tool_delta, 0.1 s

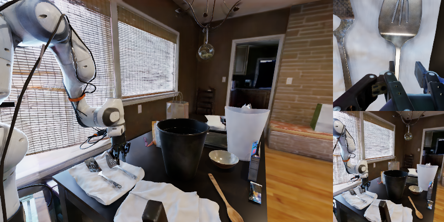R -244 446 738, 6 100 -4, 59 -1 81, 35. Camera 510, 0 21 98, 100 -1 0

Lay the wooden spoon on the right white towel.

R459479436499504509499
